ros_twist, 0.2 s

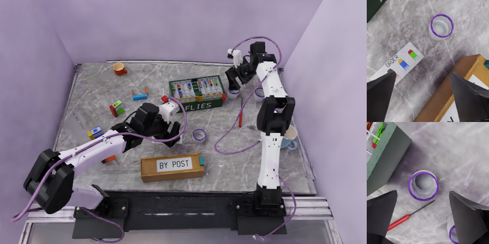R 566 -270 102, 41 40 -82, 70 -71 1, 81. L 271 40 144, 47 -65 -60, -71 -68 18, 82. Camera -164 16 965, 51 -3 -86, -1 -100 2

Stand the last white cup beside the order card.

right_twist: {linear: {x: 0.000, y: 0.000, z: 0.000}, angular: {x: 0.00, y: 0.00, z: 0.00}}
right_gripper: {position: 0.081}
left_twist: {linear: {x: 0.042, y: -0.172, z: -0.092}, angular: {x: 0.27, y: -0.11, z: -0.68}}
left_gripper: {position: 0.081}
